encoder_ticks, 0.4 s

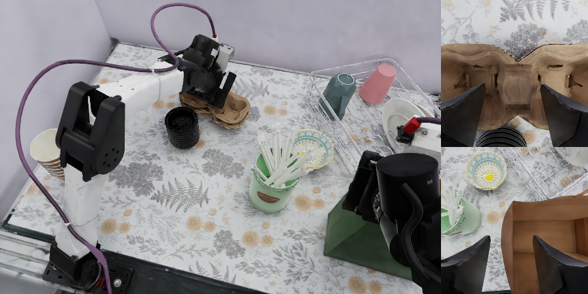R joints 36 54 67 -56 31 25, 232 -226 270, 82 -6 -57, -6 -100 2, 51. L joints -18 128 104 -27 -1 0, 531 141 72, 61 -18 -78, -28 -96 -1, 70. Camera -31 -23 750, 51 13 -85, 24 -97 0
2457,2659,2811,1410,2403,2334,51,1843,3502,3233,1735,2036,2045,70

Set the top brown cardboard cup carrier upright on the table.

2456,2654,2802,1432,2390,2329,37,1839,3499,3204,1772,2033,2035,56
